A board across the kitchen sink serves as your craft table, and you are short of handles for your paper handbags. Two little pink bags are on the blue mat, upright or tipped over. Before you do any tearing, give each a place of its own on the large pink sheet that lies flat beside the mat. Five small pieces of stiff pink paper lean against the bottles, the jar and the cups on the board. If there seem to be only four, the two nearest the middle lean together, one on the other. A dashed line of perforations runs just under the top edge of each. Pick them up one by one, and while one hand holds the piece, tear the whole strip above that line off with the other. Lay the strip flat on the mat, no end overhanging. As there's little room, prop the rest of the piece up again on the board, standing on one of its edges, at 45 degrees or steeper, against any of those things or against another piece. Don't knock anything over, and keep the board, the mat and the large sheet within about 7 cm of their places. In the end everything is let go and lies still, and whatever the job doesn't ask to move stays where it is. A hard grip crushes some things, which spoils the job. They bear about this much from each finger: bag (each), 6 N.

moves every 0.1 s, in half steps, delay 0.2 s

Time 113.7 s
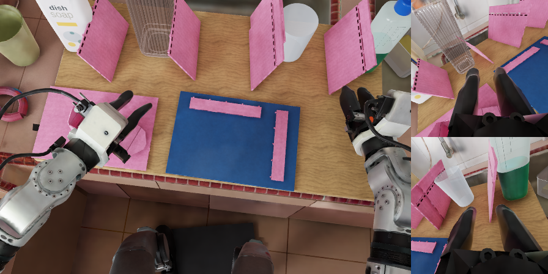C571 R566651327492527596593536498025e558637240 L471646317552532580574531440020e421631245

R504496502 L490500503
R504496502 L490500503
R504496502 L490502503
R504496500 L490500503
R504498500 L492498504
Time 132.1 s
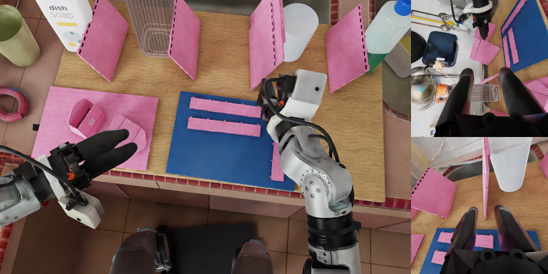C571 R531650329489542590594533496020e545643249 L470636300581517556497597475034e412618236

hold
hold
hold
hold
R501506520
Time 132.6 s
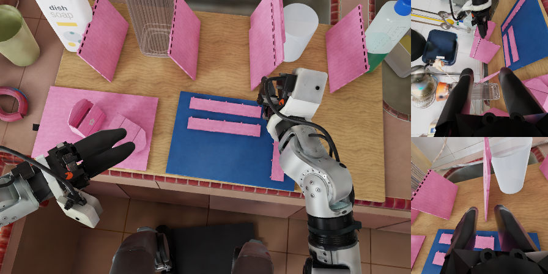C571 R531649330489541591594533496020e544642250 L469636300581517556498597474034e412618236

R502512540500502498500
R501524554
R499534554
R497532542
R498526528
R497516512498498498479
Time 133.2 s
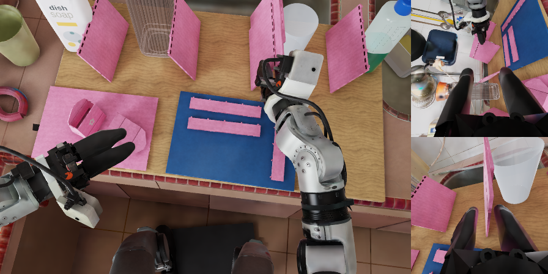C571 R530651339489540591594534496020e543640256 L469636300581517556498597474034e412618236

R496508504498498498479
R496502502498498498493
R496502500
R496502500
hold
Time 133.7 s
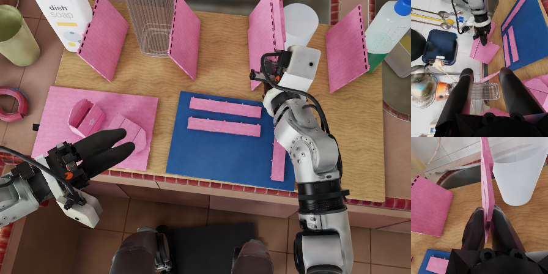C571 R530654342489541590594534495005e542639258 L469636300581517556498597474034e412618236

hold
hold
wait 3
R498502500500500500514
R500502500500500500507
hold
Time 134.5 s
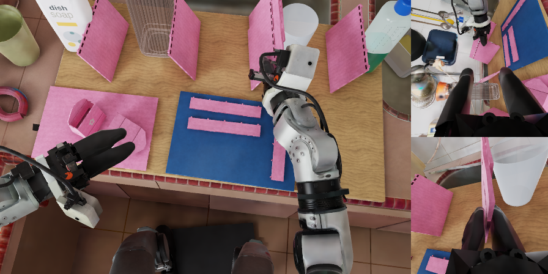C571 R530654342489542590594533496008e541639258 L469636300581517556498597474034e412618236

hold
hold
hold
hold
R502500498
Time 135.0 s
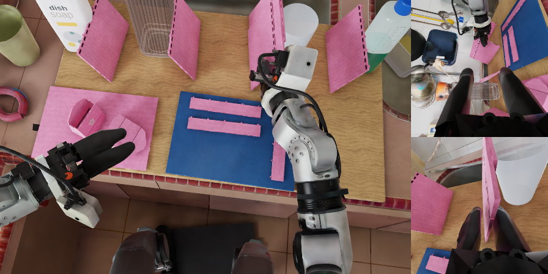C571 R530654342489542590594533496011e541639258 L469636300581517556498597474035e412618236

R500500494
R500500494
R500496496
hold
hold
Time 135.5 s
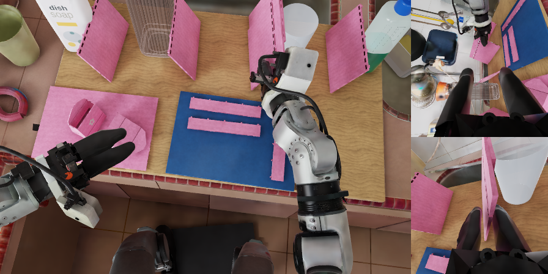C571 R530654341489542590594533496011e542640258 L469636300581517556498597474035e412618236

R500500498500500500489
R500500498500500500489
hold
hold
hold
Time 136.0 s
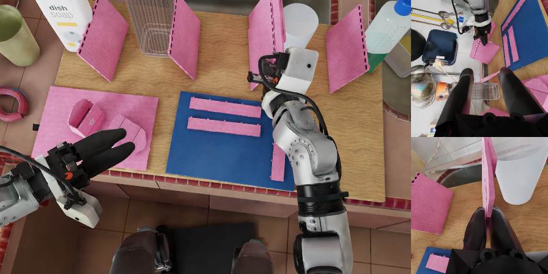C571 R530654341490541590594533496002e542640258 L469636300581517556498597474035e412618236

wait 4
R490480495
R479460489498498498498
R455432455501468476498
R436414424505440456498
R419414409523422445498
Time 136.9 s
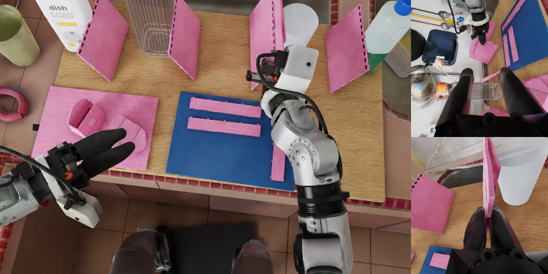C571 R528648339488542590596528500002e544638257 L469636300581517556498597474035e412618236

R401428408535416450498
R406452426551420451498
R417464443563426450498
R434490460571434444498
R444504471576438442498
